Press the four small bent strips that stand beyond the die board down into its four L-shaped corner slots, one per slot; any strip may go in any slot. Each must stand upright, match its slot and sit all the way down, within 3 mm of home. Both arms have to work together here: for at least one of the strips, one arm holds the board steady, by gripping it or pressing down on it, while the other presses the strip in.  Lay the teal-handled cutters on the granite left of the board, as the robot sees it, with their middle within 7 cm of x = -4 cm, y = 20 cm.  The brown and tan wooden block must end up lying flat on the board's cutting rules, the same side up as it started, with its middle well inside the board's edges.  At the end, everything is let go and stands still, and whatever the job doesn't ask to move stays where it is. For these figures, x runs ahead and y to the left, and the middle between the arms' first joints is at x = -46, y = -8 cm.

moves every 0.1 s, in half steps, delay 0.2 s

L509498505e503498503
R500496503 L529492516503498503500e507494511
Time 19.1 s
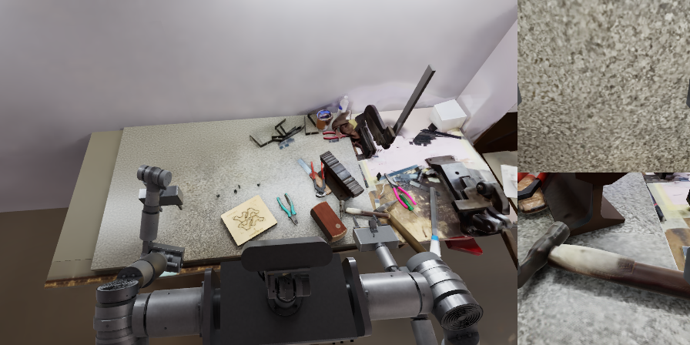C557 R601789379493540591600497509080e623759230 L392784387502600502600498508080e388761329

R500496503 L559484533508498506500e518490520
L588476544512498510500e530484530
L614468547518498510500e538480536
L634460545522500508500e545474540
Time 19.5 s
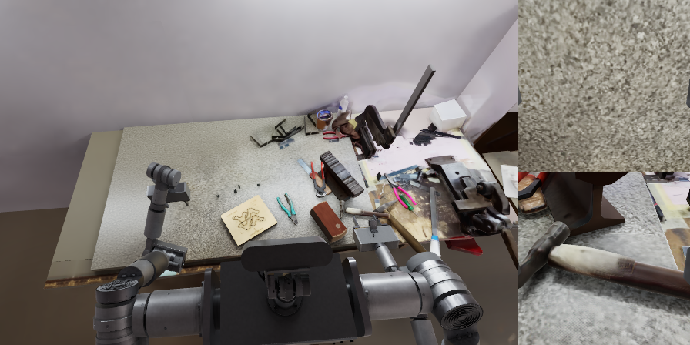C557 R601789379493540591600497509080e623759230 L401781393499600507599501511080e392759332

L644456539523500506500e548470542
L649454530525500505500e552466540
L645454519527500504500e552466538
L634458507527502502500e547468531
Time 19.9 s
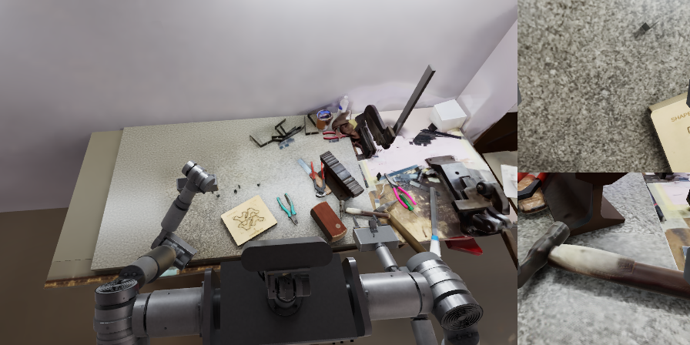C557 R601789379493540591600497509080e623759230 L431773402493597524599503515080e401754340

L612464499521502499500e539472525
L583474493516504500500e532478518
L546486494508502499500e518488510
L513498497e505496504
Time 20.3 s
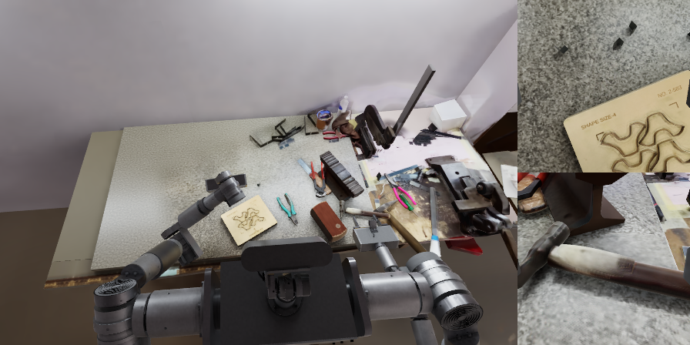C557 R601789379493540591600497509080e623759230 L458764404493591541599500516080e411748346

hold
L494504498
L494504498
L494504501
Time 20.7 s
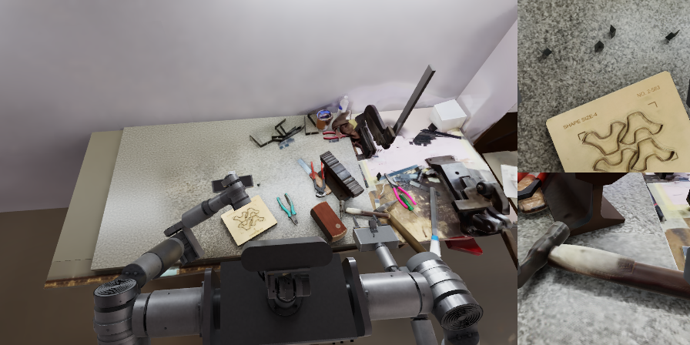C557 R601789379493540591600497509080e623759230 L462762403494590544599499516080e413747347

L496502499
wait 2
L500504503499504502500e497500500
L504514511496512505500e495498503
L506528521494518508500e489496504
L506538531491526508500e485494506
L505548535488532508500e481492508
L504558539486536507500e478490508
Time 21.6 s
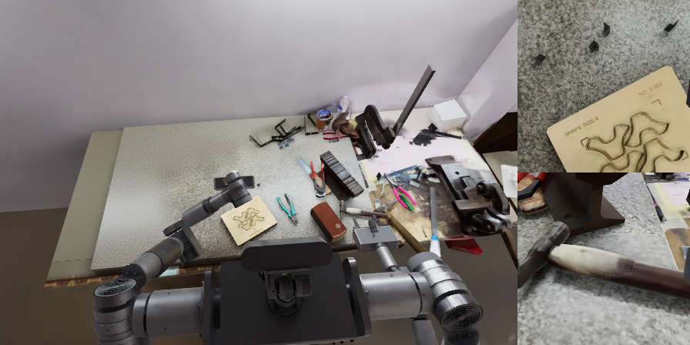C557 R601789379493540591600497509080e623759230 L464767406496591541600503503080e412746347

L498562543486538507500e477490509
L494564545487536503500e477488509
L490562544489534501500e475488508
L487558544490532500500e477486509
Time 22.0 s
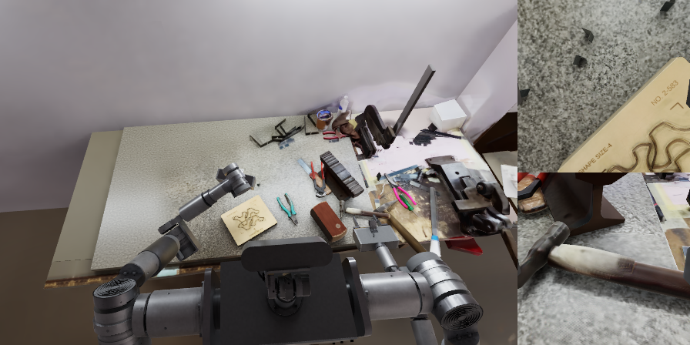C557 R601789379493540591600497509080e623759230 L466778413501594534597507477080e408745349

L485554540493530496500e478488508
L484546536495524496500e479490506
L481536529495518496500e485490506
L487524523498514496500e489492504
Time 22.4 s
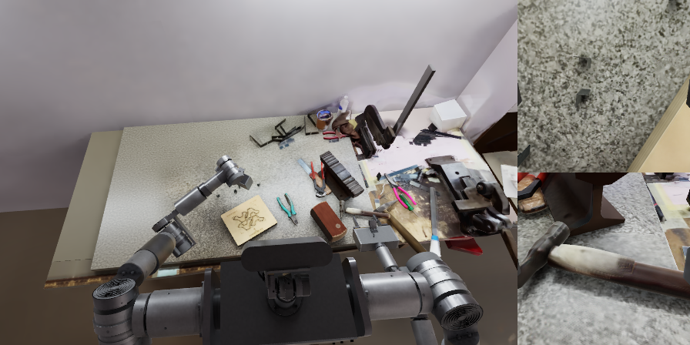C557 R601789379493540591600497509080e623759230 L465792423511596524586503449080e403742351

L489514514498506499500e493496502
L493506505e499498502
hold
hold
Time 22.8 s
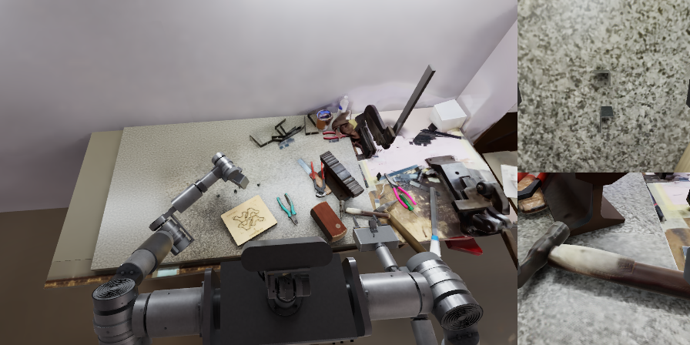C557 R601789379493540591600497509080e623759230 L462797427515597521582500442080e401741351

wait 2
L502520501e502508494
L506556502500498500500e510520488
L507566498e511522486
L505536494e505512491
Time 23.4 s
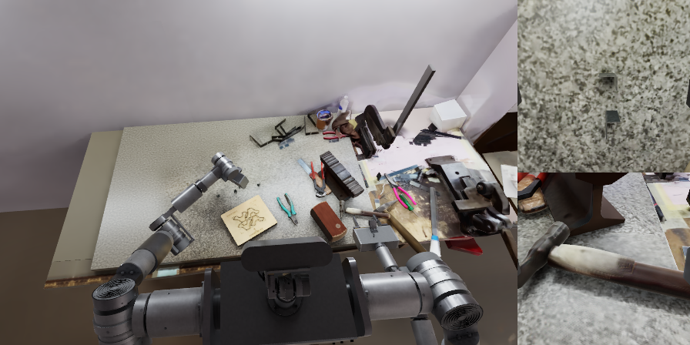C557 R601789379493540591600497509080e623759230 L462800428515596522582500443080e401741351

L501508496
hold
hold
hold
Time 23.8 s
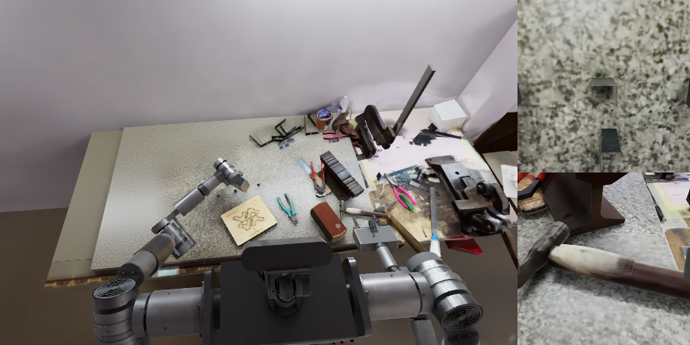C557 R601789379493540591600497509080e623759230 L462806428515597521582500443080e402743349

L500502500500498500460
L500500500500498500460
L500500500500500500460
L500500500500500500463
L500500500500500500478
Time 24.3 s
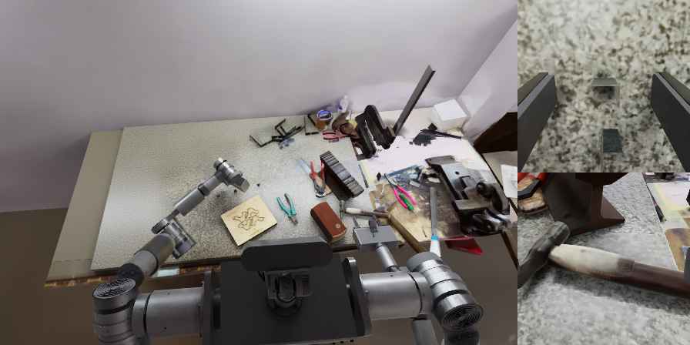C557 R601789379493540591600497509080e623759230 L462806428514597522583500444037e402743349

L500500500500500500494
hold
hold
hold
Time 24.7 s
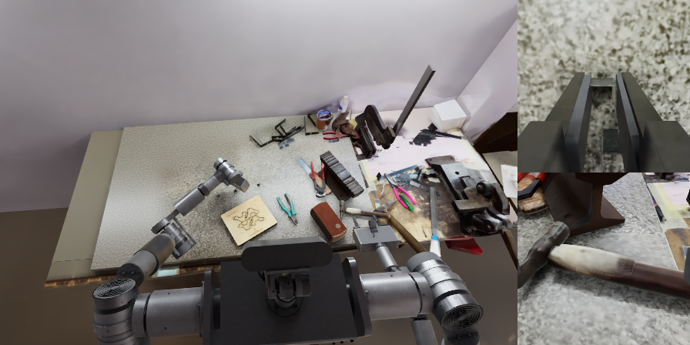C557 R601789379493540591600497509080e623759230 L462806428514597522583500444011e402743349

L500488500
L500476500
L520462472502510501500
L539450444502520501500
L545448436502522501500
L545448436502522501500
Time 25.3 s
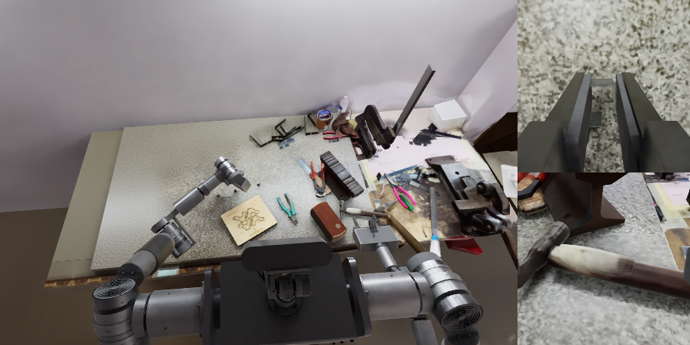C557 R601789379493540591600497509080e623759230 L465800424515597521580501440011e402743350

L545450436500522500500
L546450434499522502500e529510493
L528470463502514501500e526510493
L516492490
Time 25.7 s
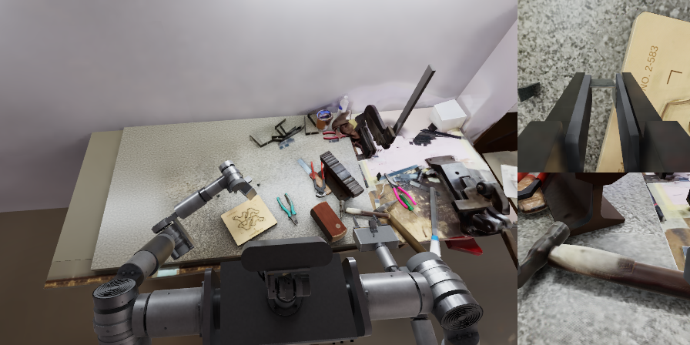C557 R601789379493540591600497509080e623759230 L474789409516597518569502427011e403744349

hold
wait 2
L520520470499506502500e518524481
L563558404499520504500e558570436
L597572354499530502500e587598398
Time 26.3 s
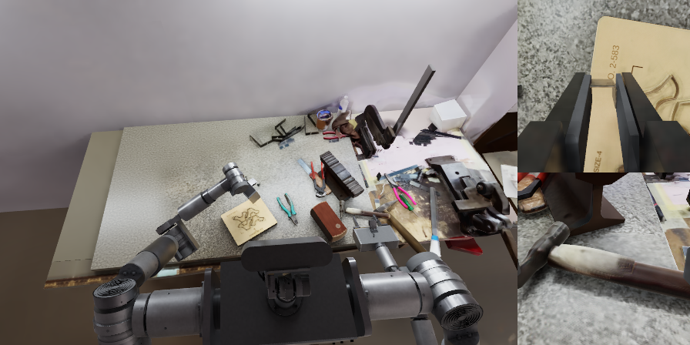C557 R601789379493540591600497509080e623759230 L477787405517597518565503424011e408747347

L585550368497524497500e575578406
L543520435495510496500e535534454
L512506482
hold
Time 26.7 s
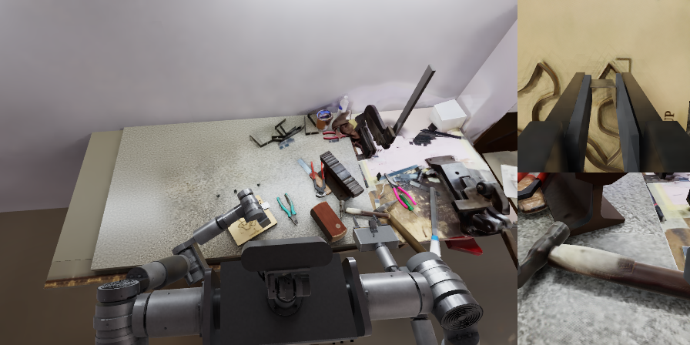C557 R601789379493540591600497509080e623759230 L491798383518597515552504415011e419760332

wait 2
L502502501
L503504503
L504502501
L504502501500498497500
L503504503
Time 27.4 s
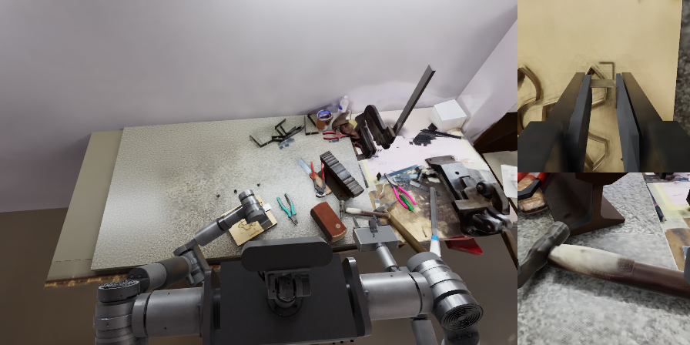C557 R601789379493540591600497509080e623759230 L492798382518597515552503414011e420761331

L503506503
L503504503
L504502501
L504502501498500499500
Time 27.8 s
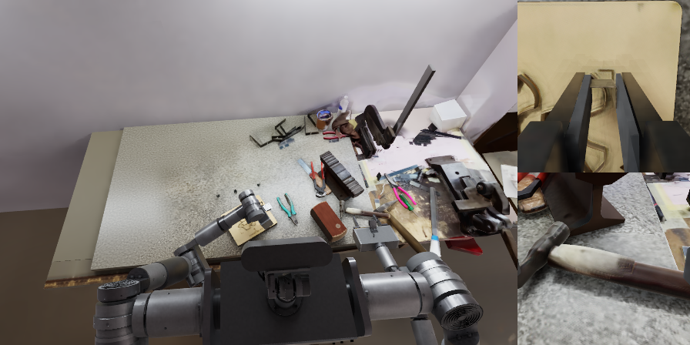C557 R601789379493540591600497509080e623759230 L493799383519597515552503415011e420761331

L503504503
L503504503
L503504503500500497500
hold
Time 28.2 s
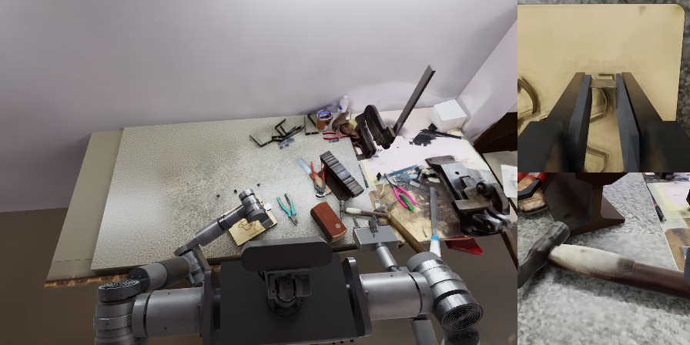C557 R601789379493540591600497509080e623759230 L493800383520597514553502415011e421761331

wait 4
L500502500
L497504500
hold
L497502500
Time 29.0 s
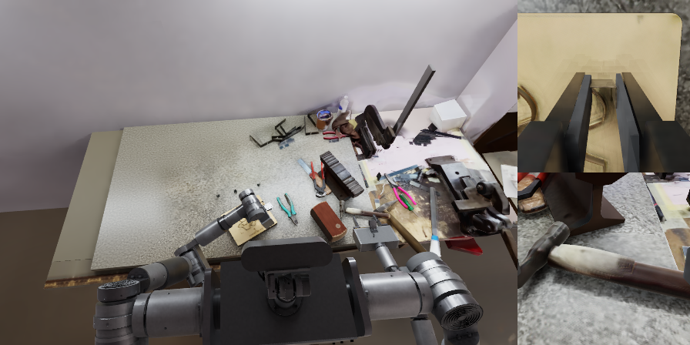C557 R601789379493540591600497509080e623759230 L494800384521597514552501415011e421761331

L497504500
L497504500498500499500
L497504500
L496504502
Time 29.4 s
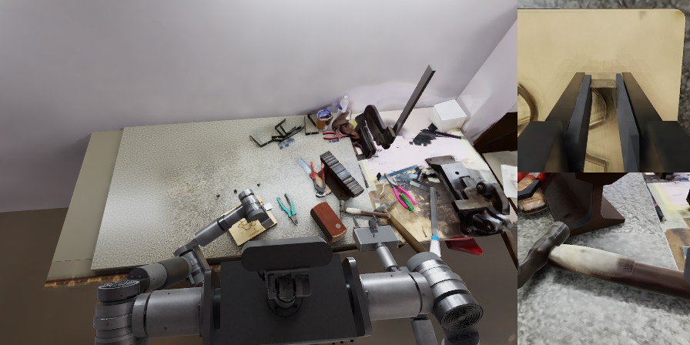C557 R601789379493540591600497509080e623759230 L494800384521597514552501415011e420761331

hold
L500502500501500498500
L500504500
L498504499
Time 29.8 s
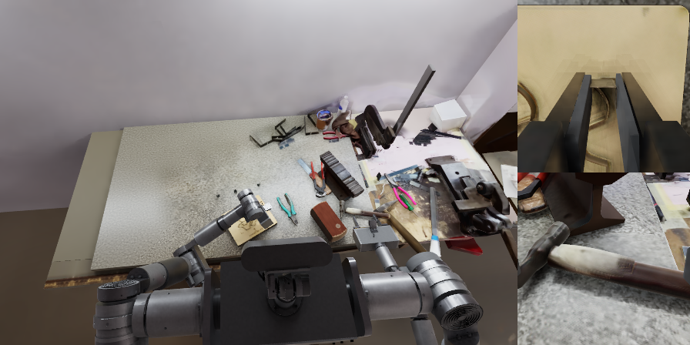C557 R601789379493540591600497509080e623759230 L494801384522597514552500415011e420762330

L498504499500500497500
L500504500
L499504502
hold
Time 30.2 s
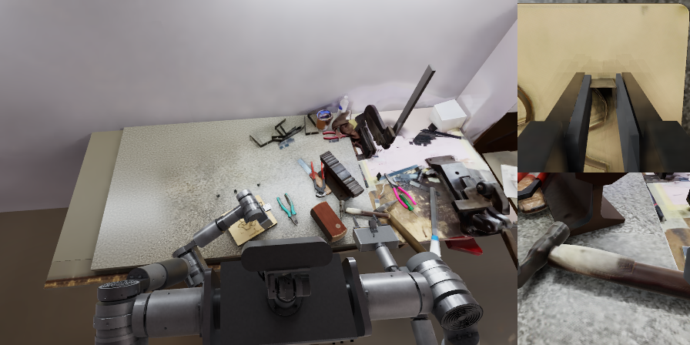C557 R601789379493540591600497509080e623759230 L494802384523596514552500415011e419762330

hold
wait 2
L500500500498500499508
L500500500500500500508
hold
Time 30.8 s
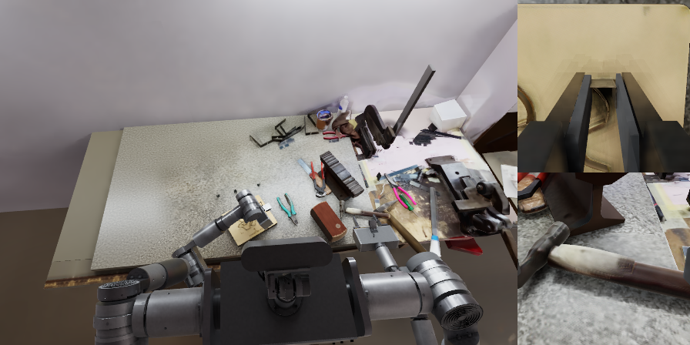C557 R601789379493540591600497509080e623759230 L494802384524596514552499415013e419763330

hold
hold
hold
L500492500
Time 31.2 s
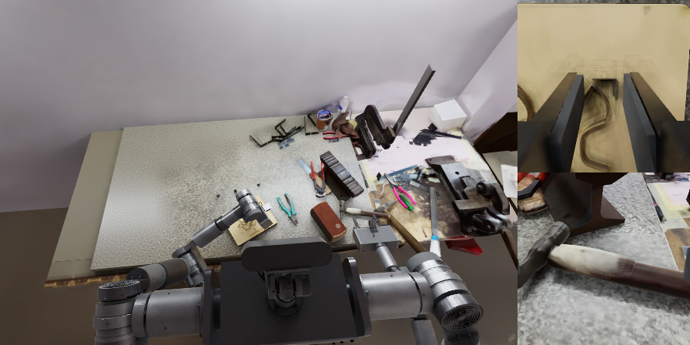C557 R601789379493540591600497509080e623759230 L493802384524596514552499415018e419763330

L500484500
L502484501
L500492500493500512482
L497498500484500526482
L503494505483500530500
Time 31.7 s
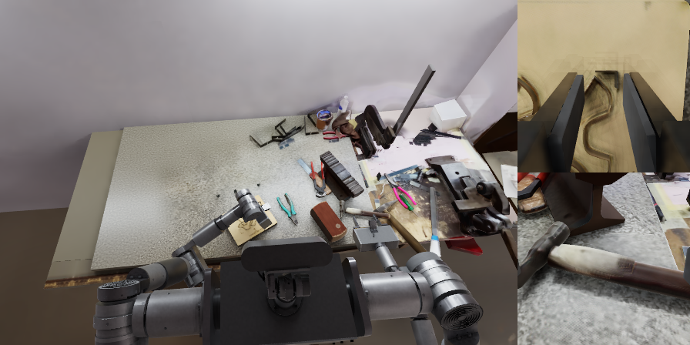C557 R601789379493540591600497509080e623759230 L493801384523596514552500415018e419762330

L506492505485500531500
L506500505493500518500e529458531
L507504504e497486516
L497508503
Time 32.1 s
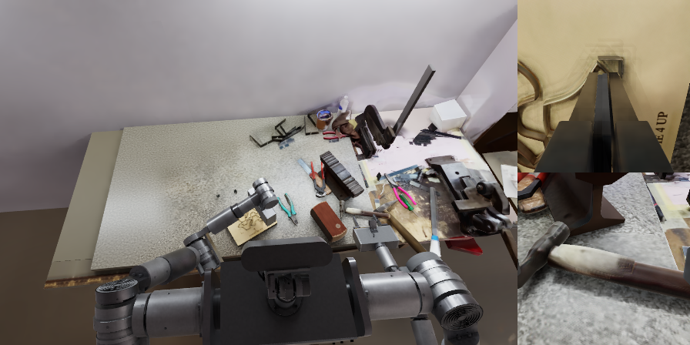C557 R601789379493540591600497509080e623759230 L491801383501600501553500415000e430752338

L499508502
L500506500
L500506500
L500506500
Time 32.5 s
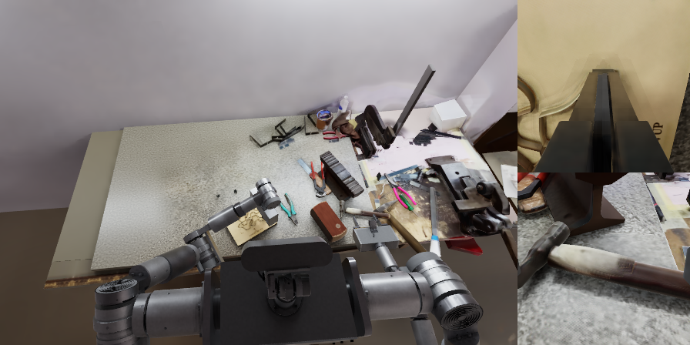C557 R601789379493540591600497509080e623759230 L493802384500600501553500415000e431750340

L500506500
L500506500
L500504500
hold
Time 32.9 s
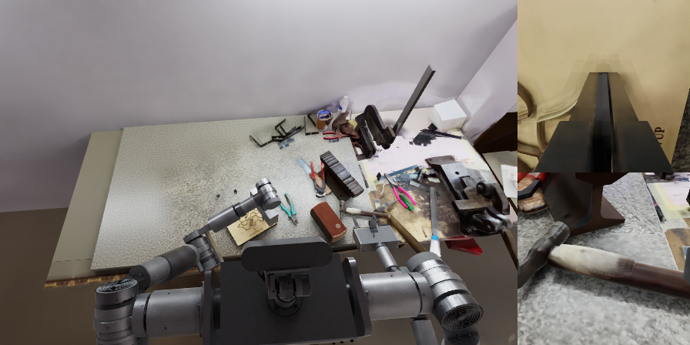C557 R601789379493540591600497509080e623759230 L493803384500600501553500415000e431750340

L500502500
L500504500
hold
L500502500
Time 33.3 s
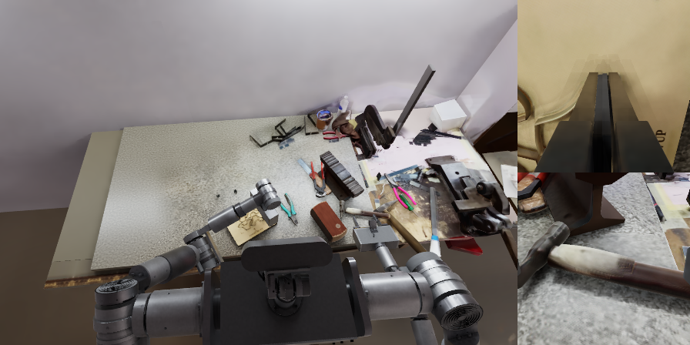C557 R601789379493540591600497509080e623759230 L493803384500600501553500415000e431750340

L498504499
L500504500
L500500500
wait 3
L500494500
L500486500
L482470522506486492536
L464460543513472487536
L455460548513468487520
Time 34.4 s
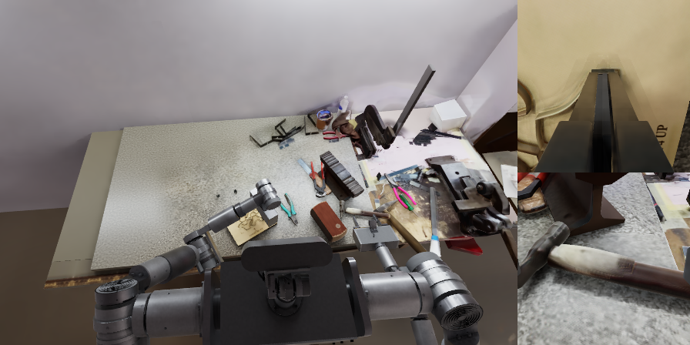C557 R601789379493540591600497509080e623759230 L492802384501600501554501416008e430750340

L455460548513468487500
L471478528506482492500e465500508
L491496505e481496508
L496500505
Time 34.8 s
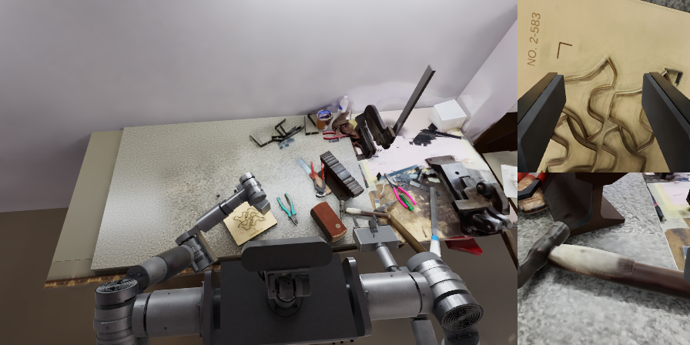C557 R601789379493540591600497509080e623759230 L485793393509599511571501430036e423752340

hold
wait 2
L475510531503492497500e471498507
L409524604508478491500e408486523
L345524657515466489500e364470533
